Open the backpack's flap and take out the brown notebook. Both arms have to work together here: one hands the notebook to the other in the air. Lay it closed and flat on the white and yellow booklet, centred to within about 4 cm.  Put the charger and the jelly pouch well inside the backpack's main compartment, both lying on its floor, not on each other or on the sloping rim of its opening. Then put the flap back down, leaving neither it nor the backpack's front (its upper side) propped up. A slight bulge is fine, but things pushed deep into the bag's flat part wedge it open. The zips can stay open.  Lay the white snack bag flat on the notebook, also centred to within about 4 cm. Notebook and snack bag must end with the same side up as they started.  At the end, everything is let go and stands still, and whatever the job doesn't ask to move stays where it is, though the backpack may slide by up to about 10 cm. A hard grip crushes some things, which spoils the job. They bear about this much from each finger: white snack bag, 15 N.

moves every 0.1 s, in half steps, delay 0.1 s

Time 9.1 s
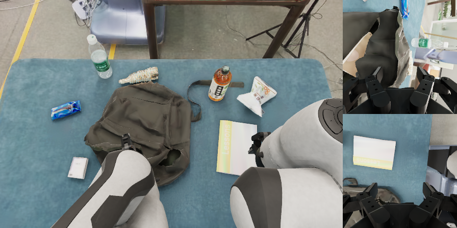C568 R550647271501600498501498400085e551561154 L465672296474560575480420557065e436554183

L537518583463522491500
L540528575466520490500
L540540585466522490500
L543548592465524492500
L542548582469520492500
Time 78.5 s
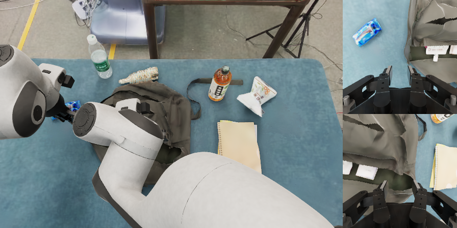C568 R489682302538591514592461500046e535561221 L417672317498600502596502474030e425556210

R603494517511484472500 L563504554
R613496520512482470500 L573502561
R593496514511486476500 L559502549495498497500
R595498516509486475506 L560502551495498497500
R596498521510484473506 L564502553492498497500
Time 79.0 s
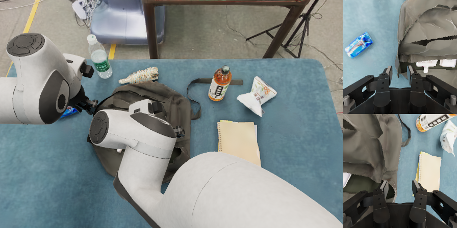C568 R503684306549585521586449506047e537561221 L429673326499600503596502474030e427558217

R604502526511482469500 L572500558492498497500
R585500519509486475500 L558500547494500498500
R586506522508486477500 L562500552494500498500
R587512527509484475500 L564502553494500498500
R594516534509482470500 L571500560494498498500
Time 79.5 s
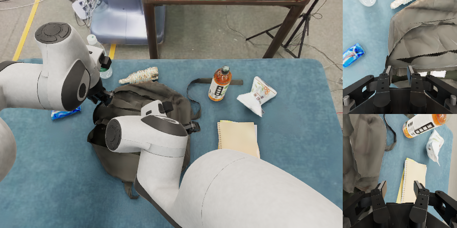C568 R515684310557577527578438511052e538561221 L439674333499600503596502474030e430561224

R576516525508488477500 L557500548494498498500
R574520529507488478505 L557502556494498498500
R575522534508486477505 L557504563494500498500
R585524542510484473500 L563506572494500498500
R568520532511490479500 L550504558494500498500
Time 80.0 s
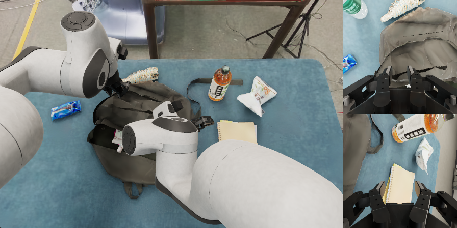C568 R529688318565567536565427518057e539563226 L451675342499600503597501474030e433566232

R569524533511488479500 L546512565494500498500
R569522540511486476500 L545520571493498500500
R578524548512484474500 L545526581494498498500
R584528554512484474505 L538536570
R586532558512484474505 L528546553
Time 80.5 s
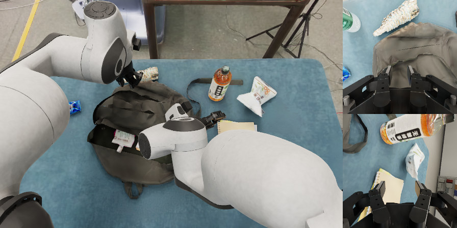C568 R540692324570557543553418521057e539566232 L459678352499600502597501474030e437572241

R585532560513482473500 L516550539
R583532560511482472500 L509552527
R580534561511482472500 L505550522
R578534560512482474500 L504550519
R555524545511486483500 L502552511
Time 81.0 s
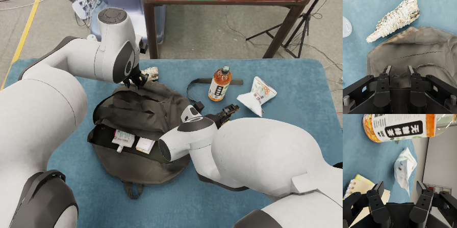C568 R557698334574541553533409524062e541573242 L463689356499600500597501474030e439580249

R531514529508490491500 L500554500
R511502516508494495500 L495538482
R500494512508494498500 L490520467
R499492509507496500500 L486498455
R500492507507496500500 L484480447
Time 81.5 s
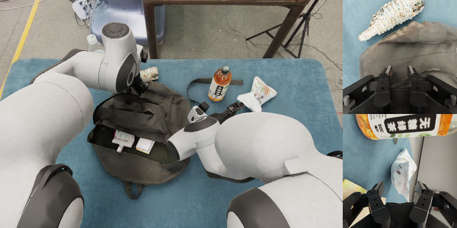C568 R562701338574536556527407524062e542577246 L462699354499600500597501474030e440582250

R501494503507496500500 L484458440
R502496501 L482442436
R502498497 L481434433
R504500493 L481430433
R503502492 L478438424
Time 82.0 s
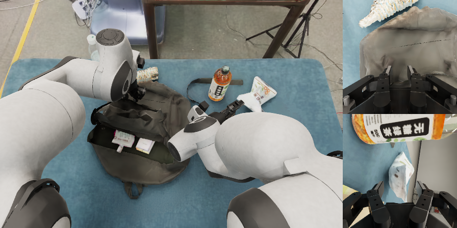C568 R562700340573534559527406521062e542577246 L460695346499600500597501474030e438576244

R502500494 L476446416
R500500496 L475458406
L474464400
L473452402
L473436404
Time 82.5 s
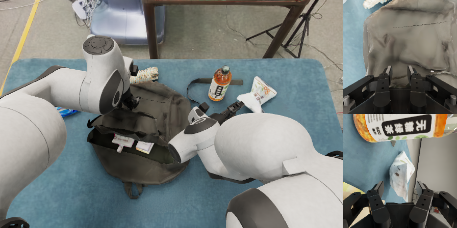C568 R562701339573534559527406521062e541577246 L456688333499600499597501475030e436566233

L480440428
L482426443
L480416454
L476404456
L481422464
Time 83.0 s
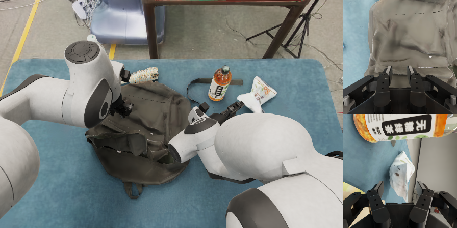C568 R562701339573534559527406521062e541577246 L452678324499600501597501476030e433560220

L460434462496506500500
L439446461496506500500
L419450460496506500500
L433462467496506500500
L427462465496508500500
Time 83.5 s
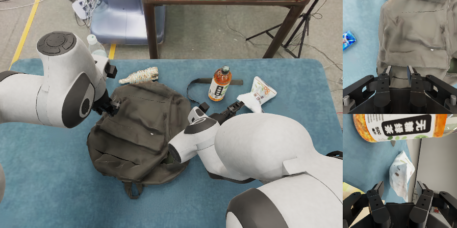C568 R562701339573534559527406521062e541577246 L446668321500600501597501477030e430556212

L423464465497508501500
L411464464497508501500
L426470467497508501500
L422468466496508502500
L418468464496508502500
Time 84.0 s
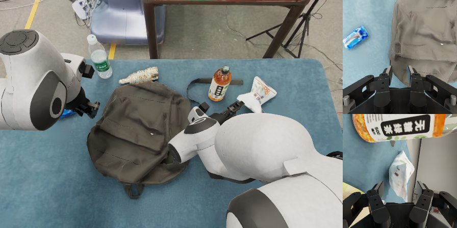C568 R562700339573534559527406521062e541577246 L432663318500600502597500477030e426555206

L414466464496508502500
L426470467496508502500
L432470468494508501500
L441474469494508501500
L446476473496508502500
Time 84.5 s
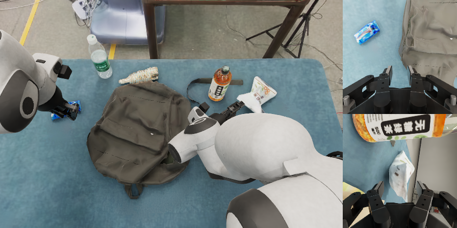C568 R562700339573534559527406521062e541577246 L420660315500600502597500478030e424554202

L452478474496508502500
L459480476496508502500
L464482475496508502500
L467482477496508502500
L470484476494508501500
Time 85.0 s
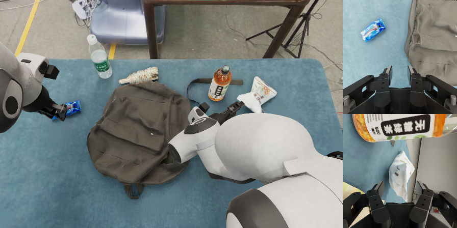C568 R562700339573534559527406521062e541577246 L413658314500600502597500477030e423554201

L470484476494508501500
L469482478494508501500
L474484478496508502500
L479484482496506502500
L483486482496506502500
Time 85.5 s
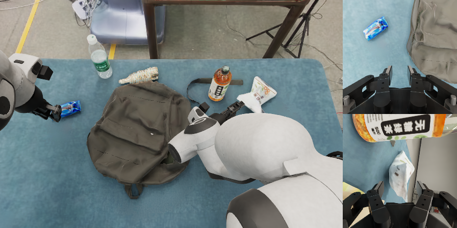C568 R562700339573534559527406521062e541577246 L410657313500600502597500477030e422554200

L486486481496508502500
L487488482496508502500
L487488482496508502500
L489488484497506501500
L493492488
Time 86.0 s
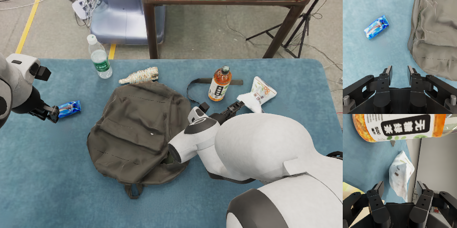C568 R562700339573534559527406521062e541577246 L408656312500600501597500475030e422554199

L499496494
hold
L504504500
L502504501
hold
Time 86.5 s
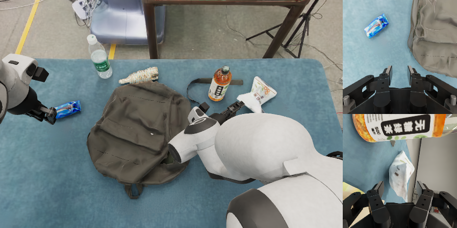C568 R562700339573534559527406521062e541577246 L408655310500600500596500474030e422553198

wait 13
R517506511
R532510521
R545516529
R549520534
R542522534
R532526535499502502494
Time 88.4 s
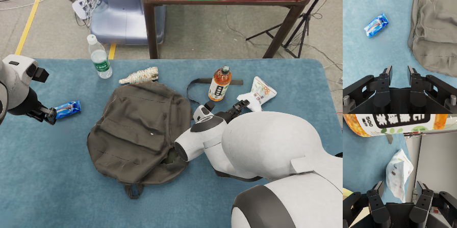C568 R568700340573534559526406521062e543577247 L408655310500600500597500474030e422553198

R523528534499500502494
R517526532
R513524528
R514524526500500500494
R514522526500500500494
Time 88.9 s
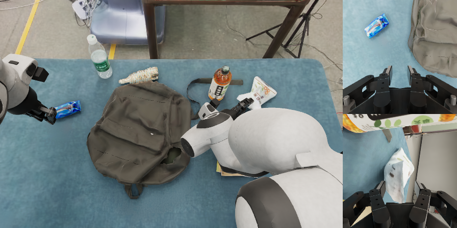C568 R572702343573534559527406521055e545579248 L408655311500600500597500474030e422553198

R515524529
R517524530
R513522525
R509520523
R504518519
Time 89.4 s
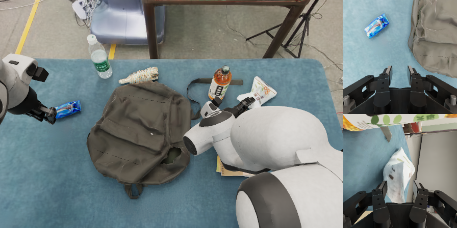C568 R574703345573534559527406521050e546580250 L408655311500600500597500474030e422553198

R503516518
R503516518
R504516517
R503514514
R503512509
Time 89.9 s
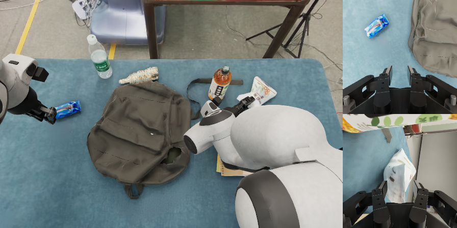C568 R575704346573534559527406521050e546581251 L408655311500600500597500474030e422553198

R501506506
hold
hold
R498496499
R499496497
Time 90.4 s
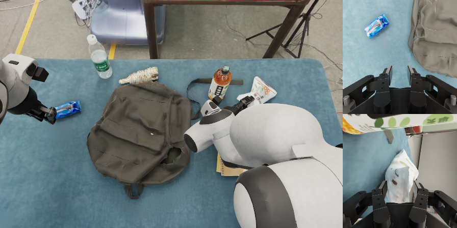C568 R575706347573534559527406521050e546583252 L408655311500600500597500474030e422553198

R499496497
R499496497
R499496497
R499496497
R499496497
R499496497500500500486
R499496497500500500486
R499496497500500500489
R500500496
R502502494
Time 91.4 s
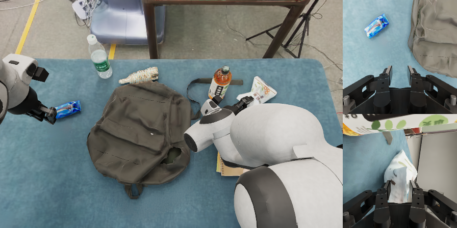C568 R575705348573534559527406521036e546582252 L408655311500600500597500474030e422553198

R502502494
R500502496
R500502496
R500502496
R500502496
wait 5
R500474500
R500448500
R494428487
R488412474
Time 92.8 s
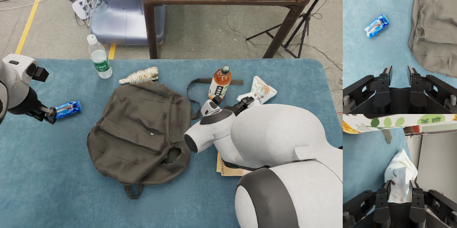C568 R575703347573534559527406521036e546581250 L408655311500600500597500474030e422553198

R482428458
R476450449
R476470449
R478482457
R482486465
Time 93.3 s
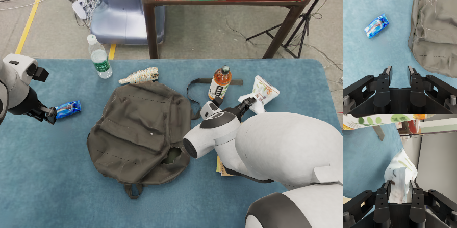C568 R572695341572535560527406522036e546573243 L408655311500600500597500474030e422553198

R484484473
R485482479
R487482480
R487480482506502499500
R489480484506504499500
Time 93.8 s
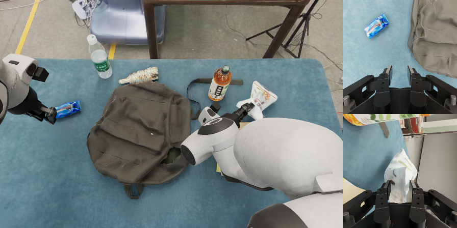C568 R570695336572536559527407525036e545571240 L408655311500600500597500474030e422553198

R491480487506504499500
R493480493507504500500
R494482498507504500500
R493482500507504500500
R494484501507504500500
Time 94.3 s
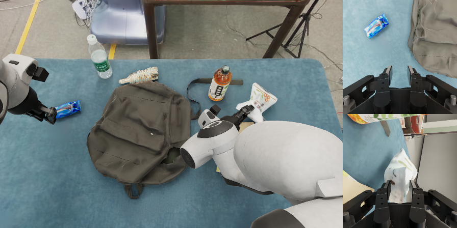C568 R570695334572537560527407525036e545570239 L408655311500600500597500474030e422553198

R494484501507504500500
R494486501506504499500
R496490500
R497494501
hold
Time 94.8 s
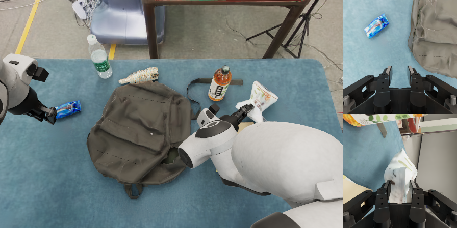C568 R569693334573535559527406522036e545570239 L408655311500600500597500474030e422553198

hold
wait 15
R488502474
R475502446
R464502422
R455494407503496499500
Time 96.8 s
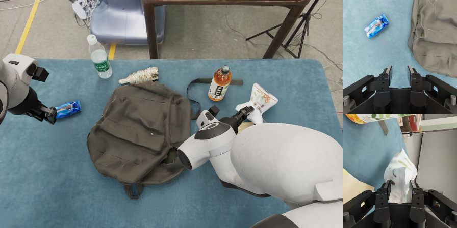C568 R568694331573535558527406523036e544569238 L408655311500600500597500474030e422553198

R451486402
R454482401503496499500
R458480402
R459478405504496500500
R462478411506496499500
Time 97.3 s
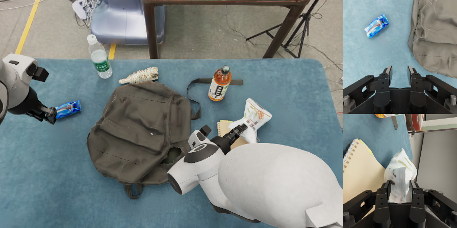C568 R560695314573536559527407524036e541566232 L408655311500600500597500474030e422553198

R471480431506496499500
R476482442
R479484451
R480486454
R481486459
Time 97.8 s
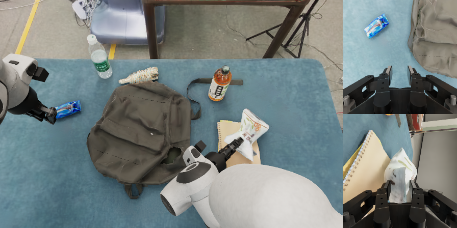C568 R556694302572535560526406524036e539563227 L408655311500600500597500474030e422553198

R482486465
R483486470
R486486474
R485488476
R485488476
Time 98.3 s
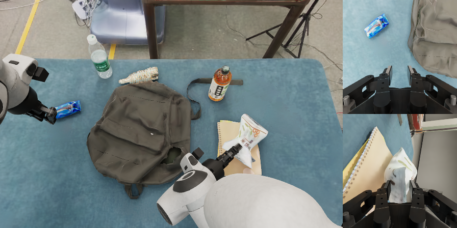C568 R554694297572535560526406524036e538562224 L408655311500600500597500474030e422553198

R485488479
R487488482
R490488489
R493488493
R493488493
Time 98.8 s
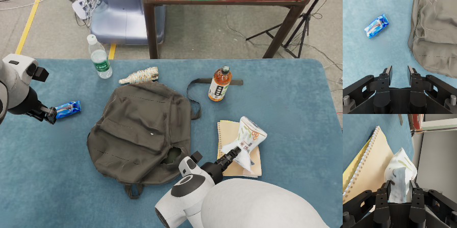C568 R553694295572535560526406523036e537561223 L408655311500600500597500474030e422553198

R493490493
R494490494
R495494497
R498496499
hold
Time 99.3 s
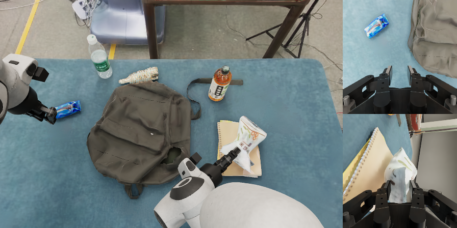C568 R552693294572534561526406522036e537561222 L408655311500600500597500474030e422553198

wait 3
R500514500
R500524500
R500532500
R499530502
R498532503
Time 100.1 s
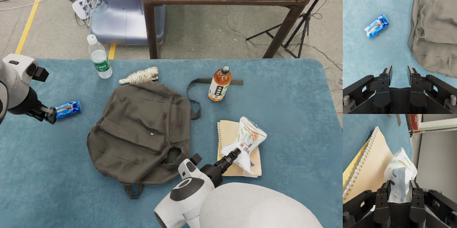C568 R552693293572534561526406521036e537561222 L408655311500600500597500474030e422553198

R495532508
R495530511
R493530515
R492532516
R491532518
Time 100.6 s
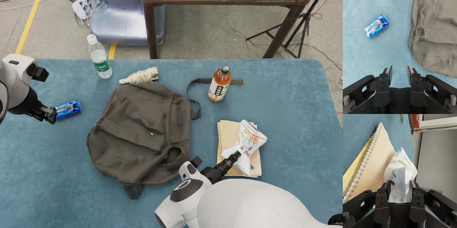C568 R553696292573534560526406522036e536563225 L408655311500600500597500474030e422553198

R493528519
R493522519500494500500
R491518521500494500519
R493516519500494500519
R494516520500494500516
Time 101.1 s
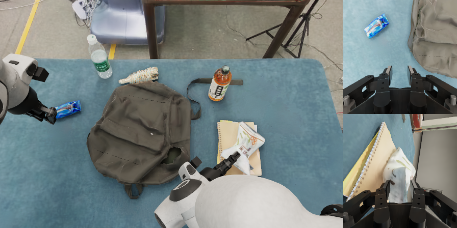C568 R552698292572534560526406522043e536564227 L408655311500600500597500474030e422553198

R496516517500496500507
R500514512
R503510507
R503504502
hold
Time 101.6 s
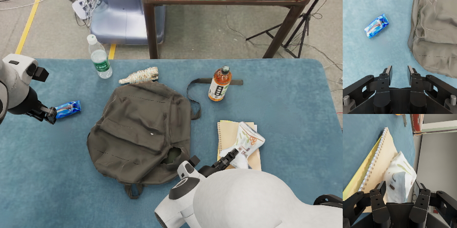C568 R551700294571534562525406522055e535566230 L408655311500600500597500474030e422553198

hold
R501496498
R501496498
R501496498
R501496498
R501496498
R501496498
R501496498
R501496498
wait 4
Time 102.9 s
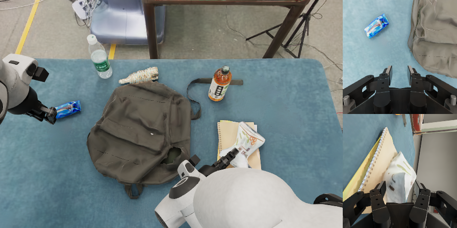C568 R552700294571534562526406522055e535566230 L408655311500600500597500474030e422553198

hold
hold
R482490484
R465480470
R447468457
R436460447
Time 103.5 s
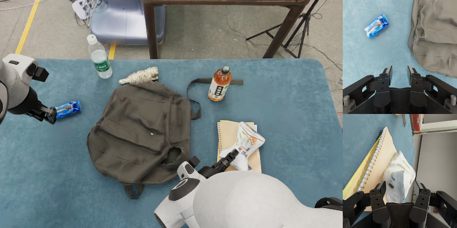C568 R550699293571534562526406522055e535565228 L408655311500600500597500474030e422553198

R450464456
R446440451
R443418444
R455428455
R469446471
